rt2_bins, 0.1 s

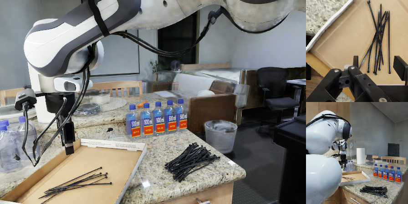R 583 438 162, 0 0 -100, 99 13 0, 59. Camera 11 435 422, 87 -43 -24, -45 -89 -2

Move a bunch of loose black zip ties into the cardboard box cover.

0 128 128 128 128 128 128 84
